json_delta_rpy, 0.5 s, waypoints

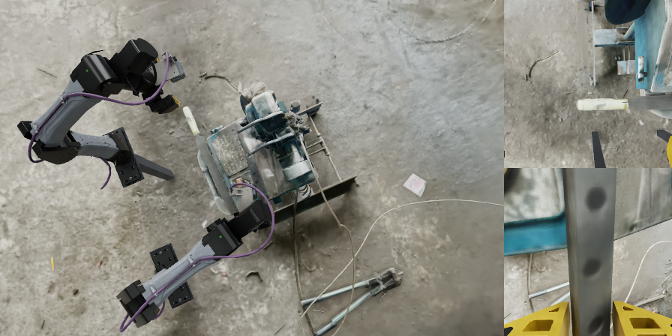R 385 -157 909, 54 4 -84, 84 -12 53, 21. L 279 275 1031, 47 -1 -88, -1 -100 1, 93. Camera 356 -130 1962, 5 11 -99, 91 -41 0

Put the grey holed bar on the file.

{"right": {"position": {"x": -98.6, "y": 3.6, "z": -10.3}, "rotation": {"roll": -0.2, "pitch": -0.1, "yaw": 9.7}, "grip": 0.00}, "left": {"position": {"x": 0.0, "y": 0.0, "z": 0.1}}}
